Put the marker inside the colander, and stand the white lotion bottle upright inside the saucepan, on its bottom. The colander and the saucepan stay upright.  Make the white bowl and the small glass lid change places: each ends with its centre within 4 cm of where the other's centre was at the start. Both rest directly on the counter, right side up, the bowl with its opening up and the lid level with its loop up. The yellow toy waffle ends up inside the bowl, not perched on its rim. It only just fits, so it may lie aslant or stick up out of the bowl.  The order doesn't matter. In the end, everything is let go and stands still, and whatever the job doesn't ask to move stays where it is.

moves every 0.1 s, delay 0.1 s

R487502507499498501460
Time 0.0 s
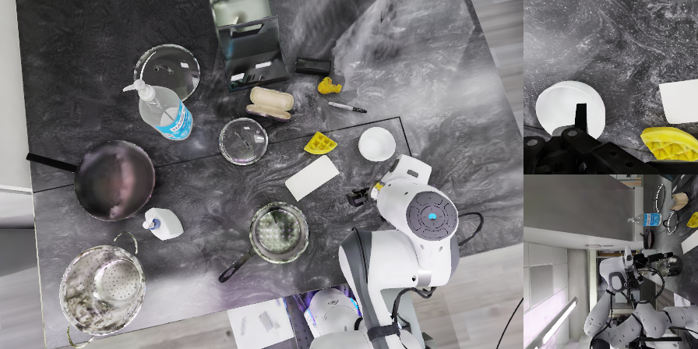C581 R572685271514597522406520471090e564597140

R473505513498497501460
R470505516498497501460
R463506521498497502468
R460506525497497502478
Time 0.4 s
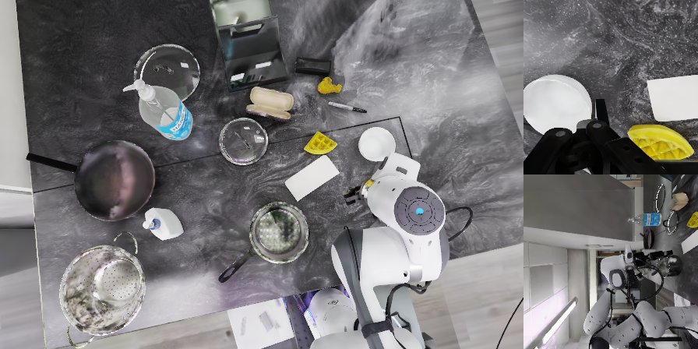C581 R566687272513597521407519467061e565596142

R457507528497496503488
R466505524498497502500
R465506525498498502500
R463506525497498502500
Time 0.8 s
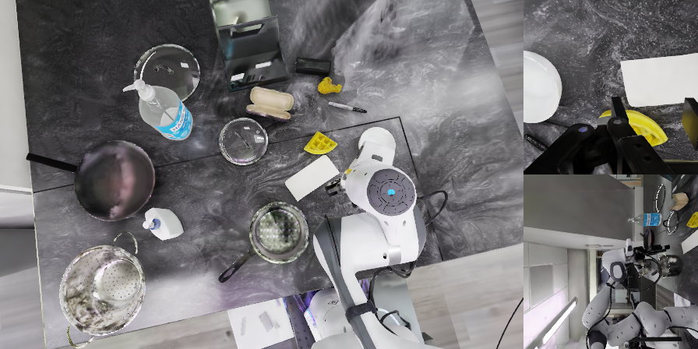C581 R555689278510598519409517462044e564593151

R458506527497497503500
R465505523498498502500
R464506524498498502500
R462506525497498502500
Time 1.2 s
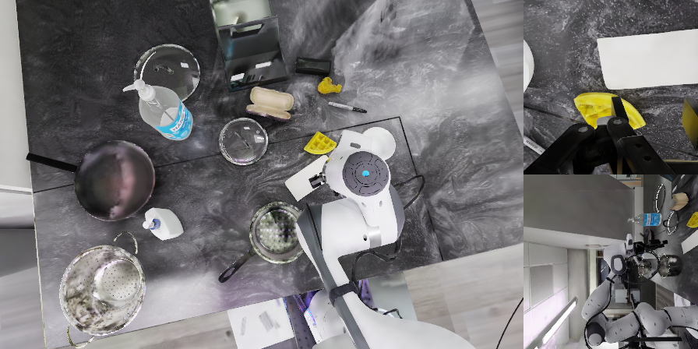C581 R545691283508598516410515458044e562591160

R457506527497497503500
R464505523498498502500
R463506524497498502500
R461507524497497502500
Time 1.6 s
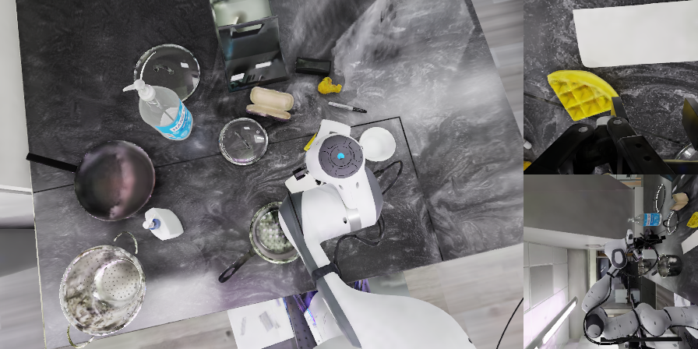C581 R535692288506599514412513454044e559590169

R457507526496497502500
R465506521497498502500
R463506522496498502500
R462506522496498502500
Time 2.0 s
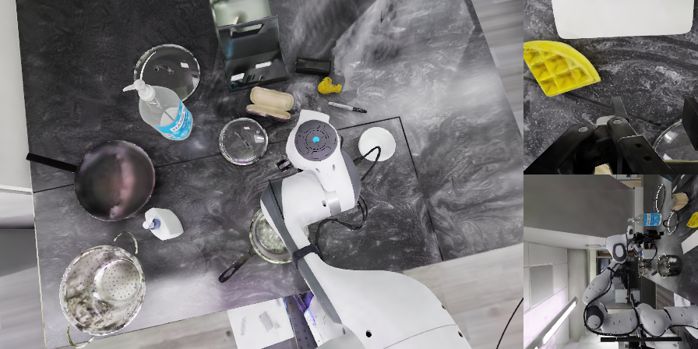C581 R524694294505599513414511450044e556590178

R457506523495497502500
R465505519495497501500
R463506519495497501500
R462507521495497501500
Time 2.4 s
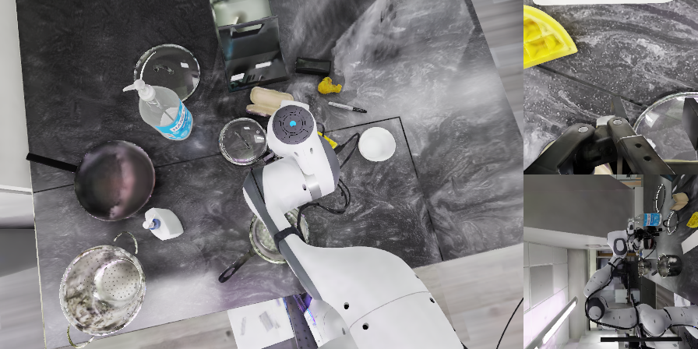C581 R513696300503599511416508447044e552592187

R457507522494497502500
R465506518495497502500
R463508519495497501500
R462509520494497501500
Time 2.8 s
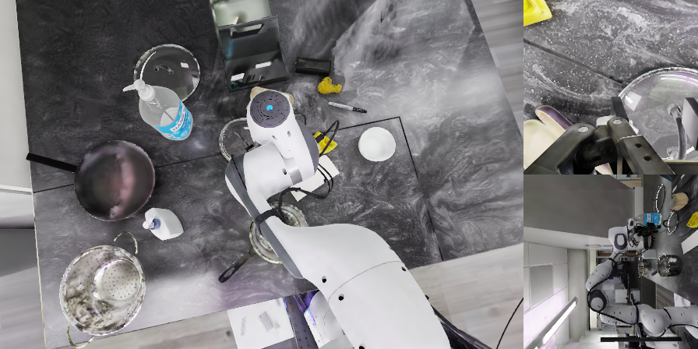C581 R503698305502600508418506443044e547594196

R460510521494496501500
R464508519495497501500
R469511517495497501500
R475513514496498501500
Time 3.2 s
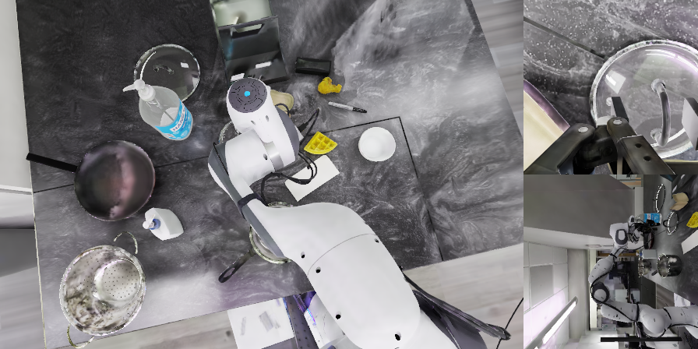C581 R493701310502600505420504440044e543598204

R479513511496498502500
R482511509496499502500
R484509507496499501500
R487506506497499501500
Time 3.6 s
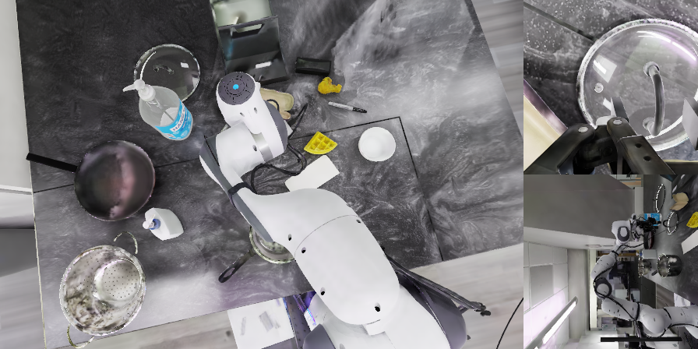C581 R487705313501600503421503439044e540601209

R488505504497499501500
R489505503497499501500
R489505503497499501500
R489505503497499501500
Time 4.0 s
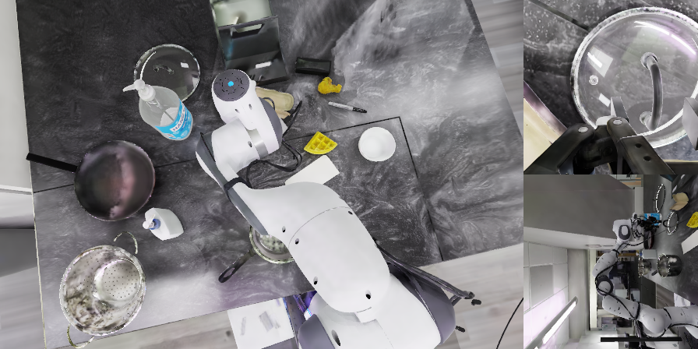C581 R485707315501600503421502438044e538603212

R491503502497499501500
R493502500
R495500499
R496499498
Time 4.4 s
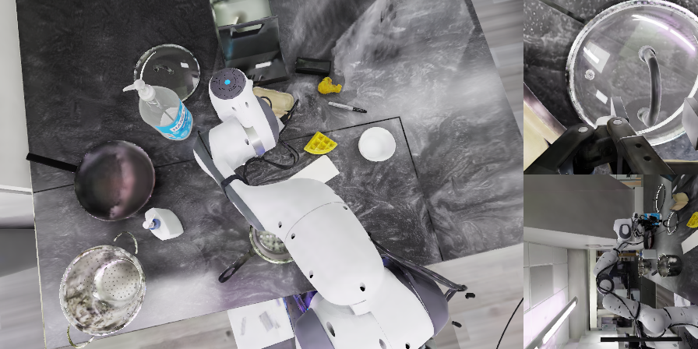C581 R483708316501600502422502438044e537605214

R497499498
R497499498
R497499499
hold
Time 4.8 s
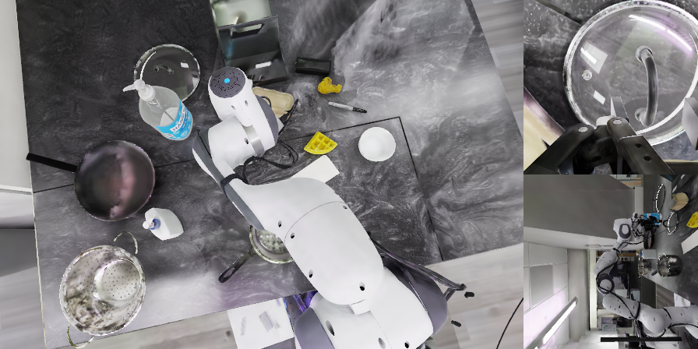C581 R483708315500600501422501438044e537605214

hold
hold
hold
hold
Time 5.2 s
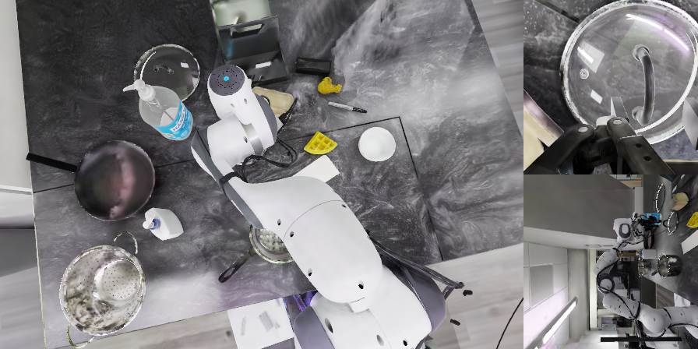C581 R482708315500600500422500437044e537605215

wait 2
R500509500500499500500
R499516500
R498521500500498500500
R498522501
R497520502
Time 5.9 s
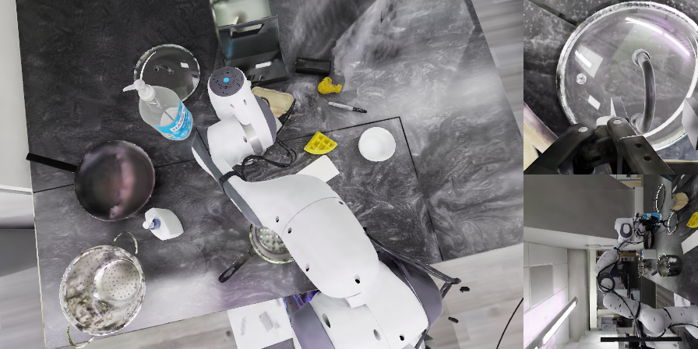C581 R482712314501600498423499436044e536606216

R497516503503498501500
R498513503503498501500
R498512502503499501500
R499512502503499501500
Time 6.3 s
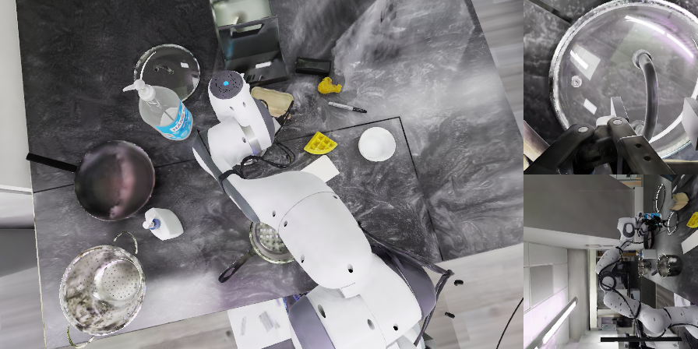C581 R481716315500600498424499435044e535608218

R499512501503499501500
R500510501503499500500
R501507500
R501504501
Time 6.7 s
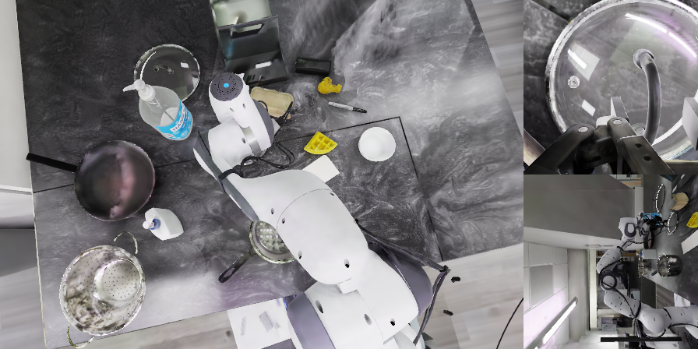C581 R481719315500600498424499435044e535609219

R501502501503499500500
R501502501503499500500
R501502501503499500500
R502502500
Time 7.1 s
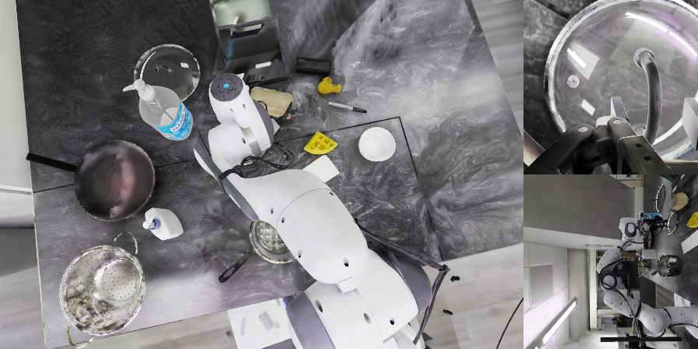C581 R480719315500600498424499435044e535609219

R502501499
R503500499
R503498498
R502497498
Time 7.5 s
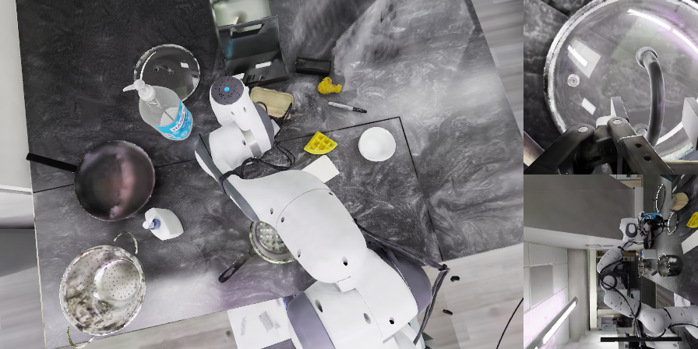C581 R480720316500600500425500434044e535609219

R502497498
R501497499
R501498499
hold
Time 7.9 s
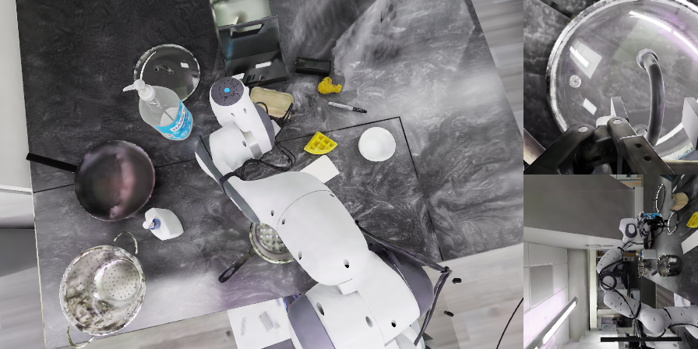C581 R481719315500600500425500434044e535608218

hold
hold
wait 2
R500501501500501500460
R500501501500501500460
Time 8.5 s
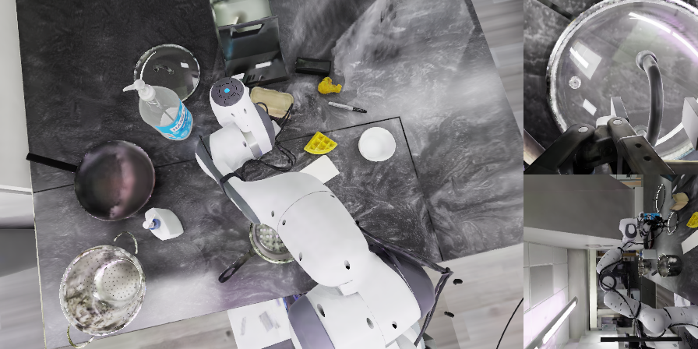C581 R481719315500600500425500434042e535608218

R500501501500501500460
R500501501500501500470
R500501501500501500480
R500501501500500500490
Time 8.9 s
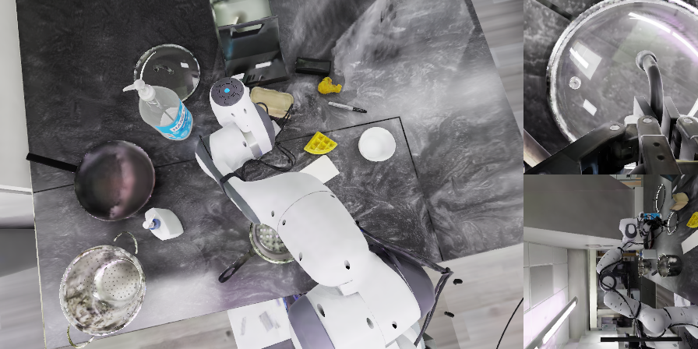C581 R481719315500600500425500434010e535608218

R500501501500500500490
R500501501500500500490
R499501501
R499501501
R500501501
R499501501
R495490497
R491479493
R491466493
R492453493
R496457494
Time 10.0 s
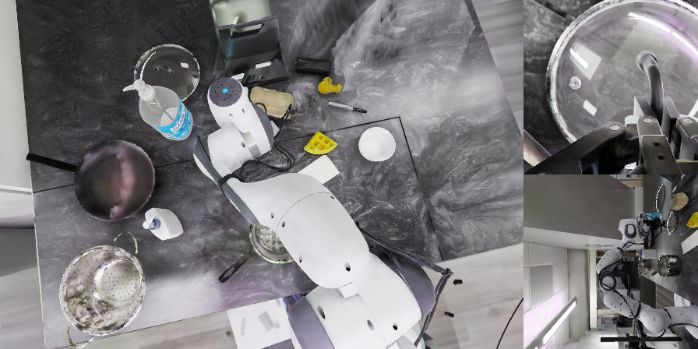C581 R480717314500600500424500435010e536607217

R498466495
R499478495
R499487496
R498491496
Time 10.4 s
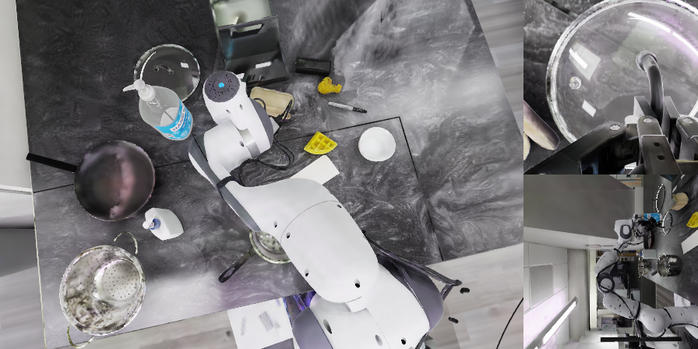C581 R479710314500600501424501435010e536605214

R498491496
R498491497
R498491498
R498493499
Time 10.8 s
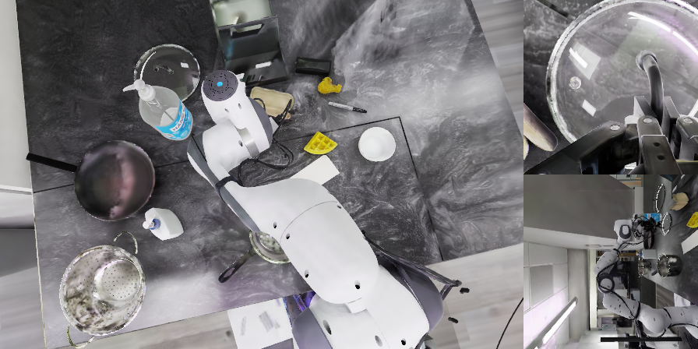C581 R479709313500600500425500434010e536605214

R499496499
R500500500
hold
R501502500
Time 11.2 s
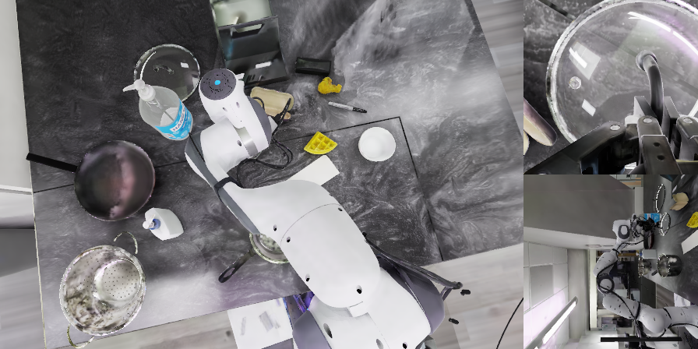C581 R479707313500600500425501434010e537605214

R501502500
R501502500
R501502500
R500502500
R500502500
R499502500
R499502500
R505486498
R510470496500501501490
R523464491500502501490
R534462487500503501490
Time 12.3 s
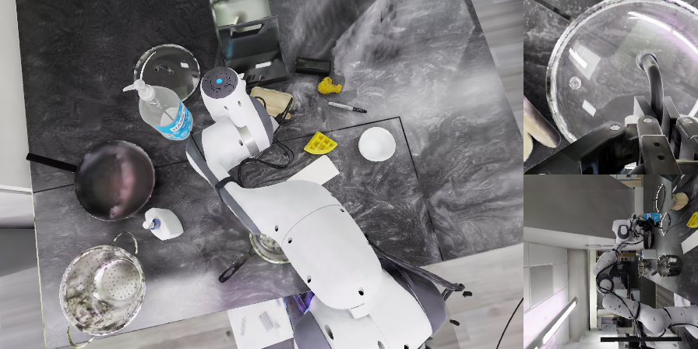C581 R480705313501600500424500435010e537604213

R540467484500503501490
R546479480500503500490
R548489477500502500490
R547495476500502501490
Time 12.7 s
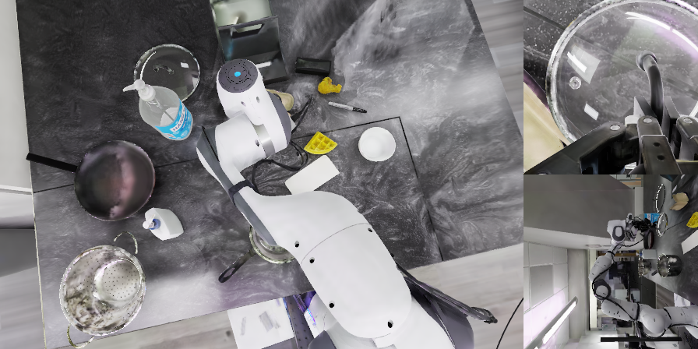C581 R491696311501600500420501440010e542599206

R547499476500502501490
R547500478501502502490
R545501481503501502490
R545501482503501502490
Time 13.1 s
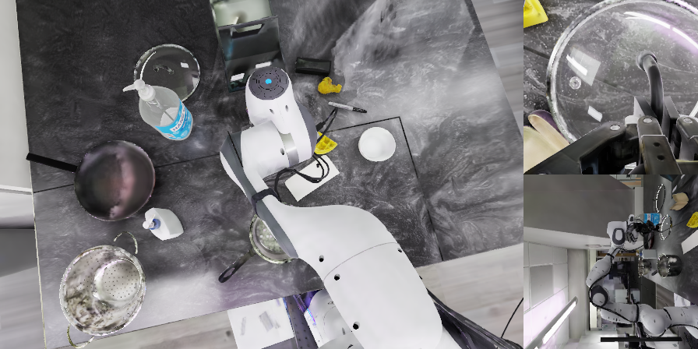C581 R505697305502600497418500443010e547596200

R545502481503502502490
R543501482503502502490
R544501482504502502490
R544501482504501502490
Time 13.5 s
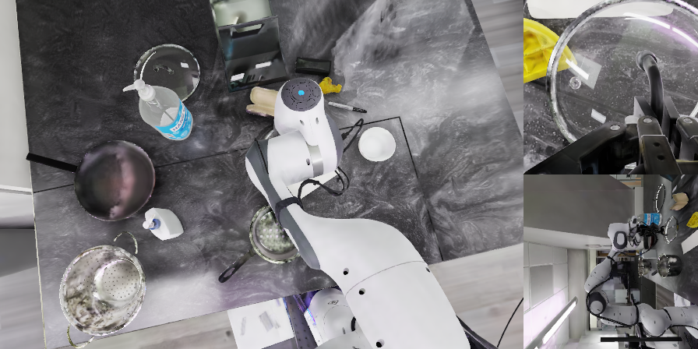C581 R519699300502600497415500447010e551593193

R543501483504501502490
R543500482504501501490
R543500482504502501490
R542500483504501501490
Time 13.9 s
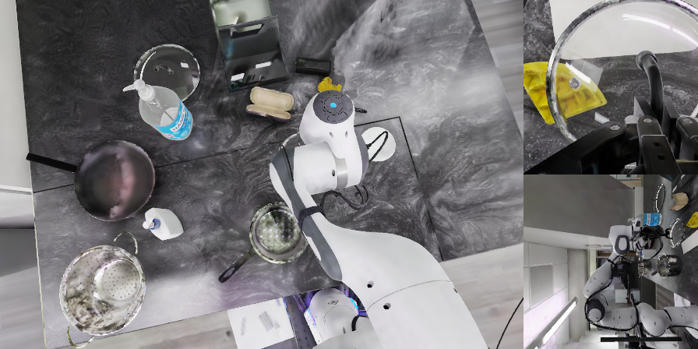C581 R532700295501600497413499451010e555592187

R543500482504501501490
R544500481504501500490
R543500480504501500490
R543500478505501499490
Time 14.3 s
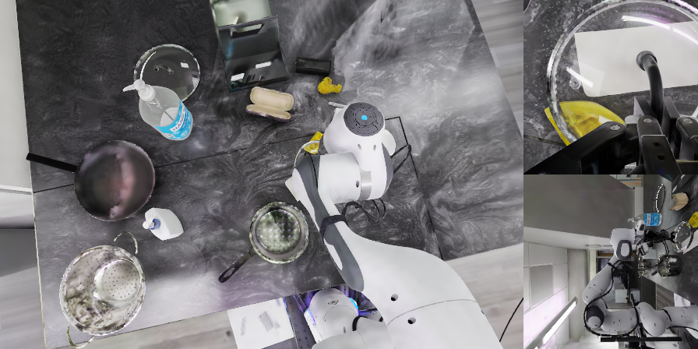C581 R544702289499600496411498455010e558591181

R543500476505501499490
R542500475505501498490
R540500471505501498490
R538499468505500498490
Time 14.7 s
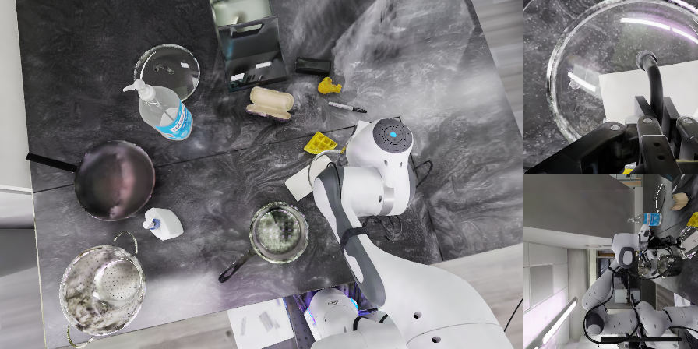C581 R556704282499600496409497460010e561590175

R535499467505500498490
R533504467505500498490
R531508468505500498490
R529511470505500498490
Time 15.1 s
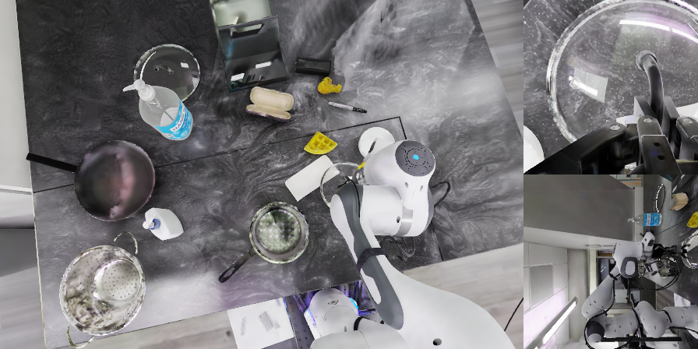C581 R565707272498600496407497463010e563590166

R522508479505499498490
R516510488505498497490
R512511495505497497490
R510513499505497497490
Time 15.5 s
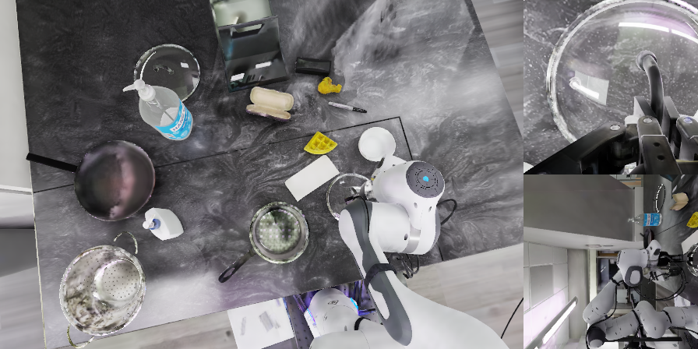C581 R570711264498600497406497466010e563591161

R510512501504497497490
R511511503504497497490
R512509504503497497490
R512508505503497497490
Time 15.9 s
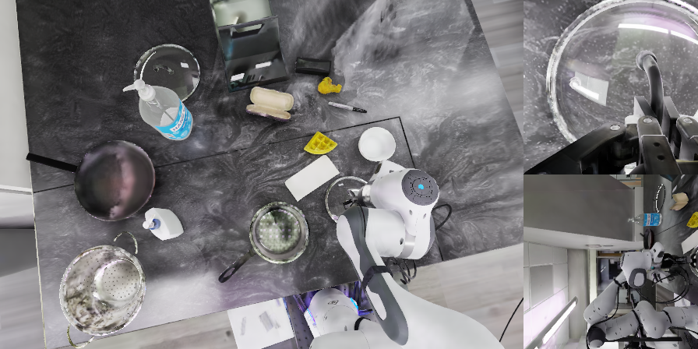C581 R570716263498600498406497466010e563591161

R512508505503497497490
R512508506503497497490
R512506506503497497490
R511503506503497497490
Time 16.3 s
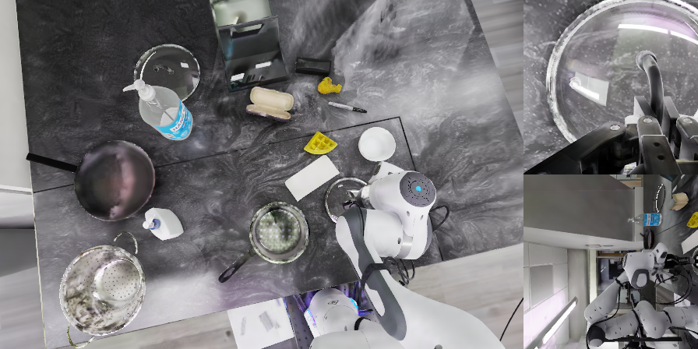C581 R571718262498600498406497466010e563591162

R511502506503496497490
R510501505503496497490
R510501505503497497490
R510501505503497497490
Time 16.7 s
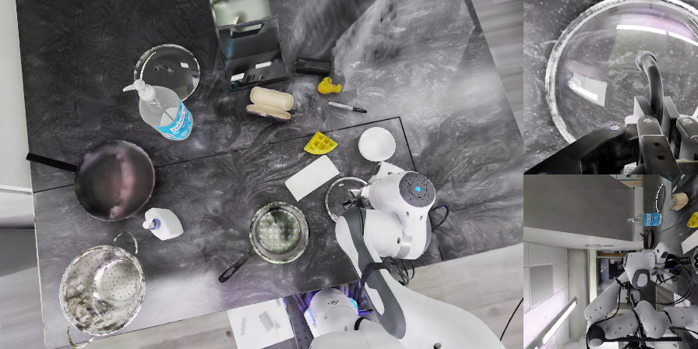C581 R571719263498600498406497466010e563591163

R510501505502497497490
R508500504502497498490
R505500503
R503500502
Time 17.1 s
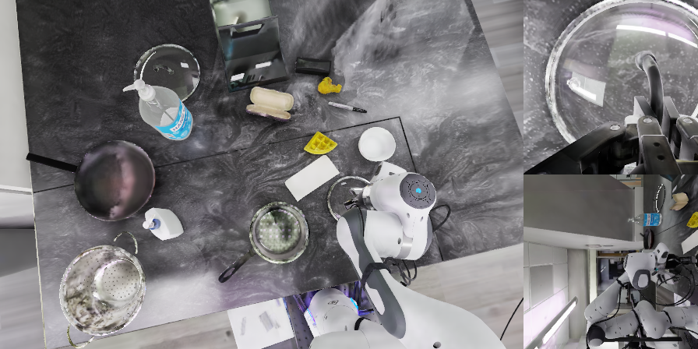C581 R573719263500600500407500464010e563590163

hold
hold
hold
hold
R499499500500500500532
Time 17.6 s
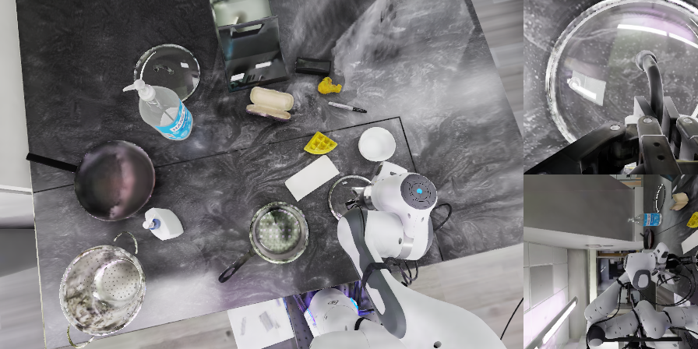C581 R573719264500600501407500463010e563590163

R499499500500500500532
R499499500500500500531
R499499499499500500521
R499499499499500500512
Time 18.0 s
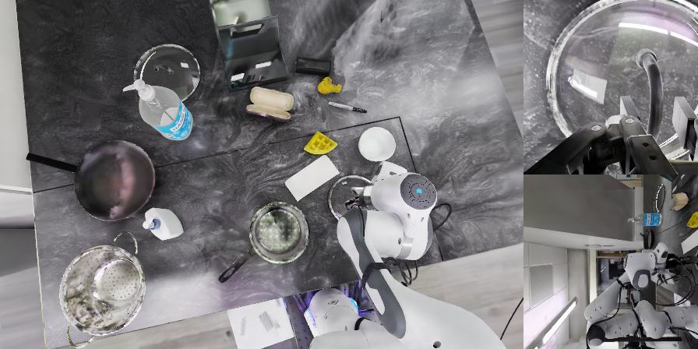C581 R573719264500600501407501463035e563590163

hold
hold
hold
R500483499
R500467499
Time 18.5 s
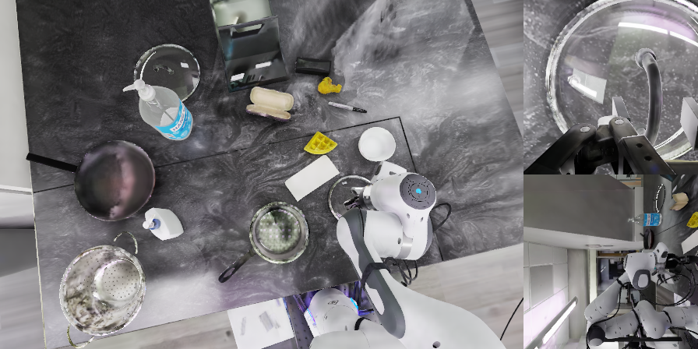C581 R573719264500600501407501463042e563591163

R502462513501501498500
R503462526502501496500
R504469533502501495500
R504482539501502494500
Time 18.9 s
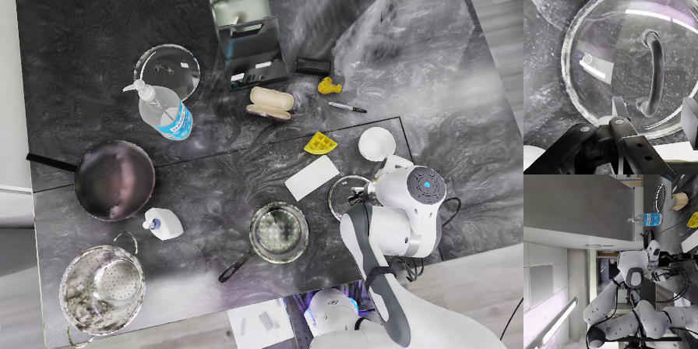C581 R574710268502600503408503462042e563591161

R505492544500502493500
R506500547499502493500
R506506552499502493500
R506508554500502493500
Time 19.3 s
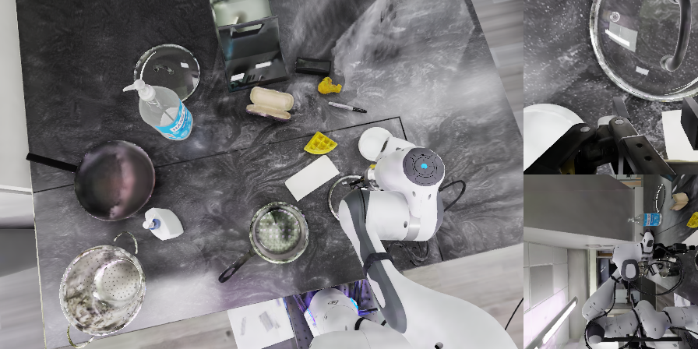C581 R575705279508600506408510462042e562590167

R506510553501502493500
R504509543501502494500
R502512537501502496500
R501513531502502496500
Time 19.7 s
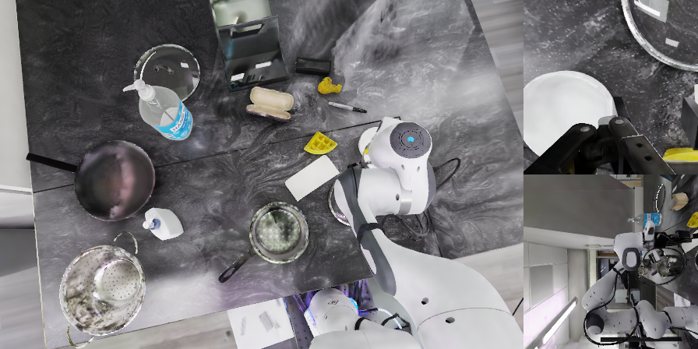C581 R577706291514599506409515462042e561590180

R501514527502502497500
R500513523502502497500
R500512520501502498500
R499510518501502498500
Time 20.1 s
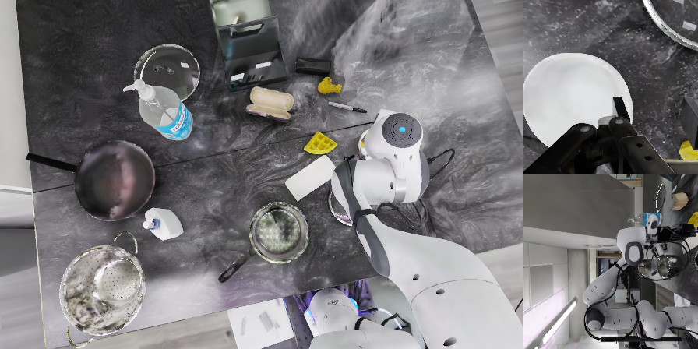C581 R578709297517598507409518462042e560591186

R499509517
R499508517502502498500
R499509516502502498500
R498508514
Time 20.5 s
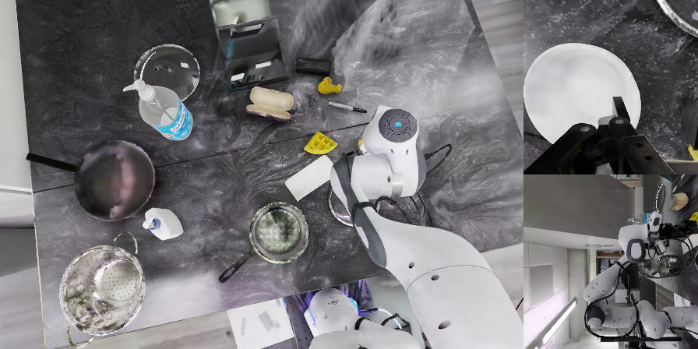C581 R578711300518598507409519463042e560592190

R497507511
R497505509
R497503508
R497503507
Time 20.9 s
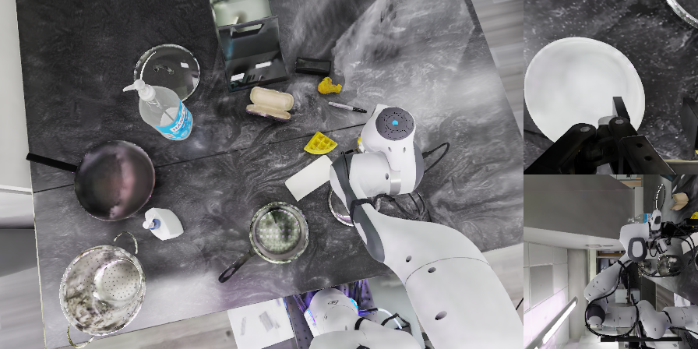C581 R579712302519598507409520463042e560593192

R497502506
R497502504
R499502502
R500501501
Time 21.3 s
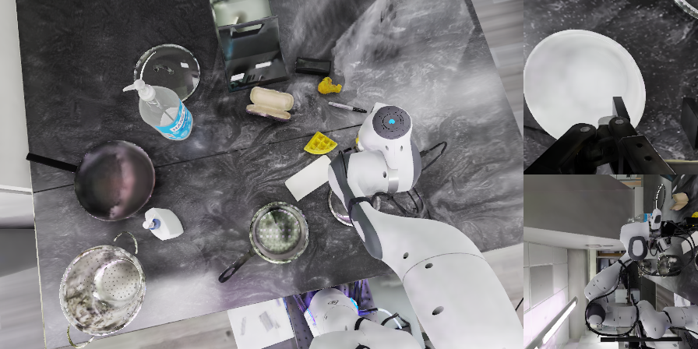C581 R578713303519598508409521464042e560593193

hold
hold
hold
hold
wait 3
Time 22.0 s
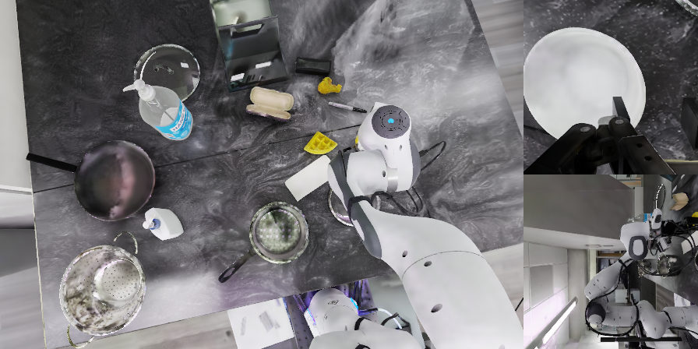C581 R578713304519598508409521465042e560593194

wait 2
R501508500
R503515501
R504521502
R504524501
